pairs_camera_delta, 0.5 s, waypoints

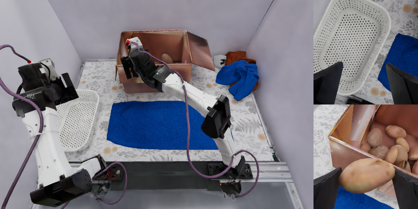R -105 -185 790, -41 -53 74, 89 -41 20, 74. L -376 -33 671, -27 -23 94, 92 -35 18, 69. Camera 852, -2 -51 -86

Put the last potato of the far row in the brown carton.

R: position x=+52 y=-82 z=-10 rotation rx=+5.1 ry=-5.1 rz=+1.0 grip=-41 | L: position x=+0 y=+0 z=+0 rotation rx=-0.1 ry=+0.0 rz=+0.0 grip=+1
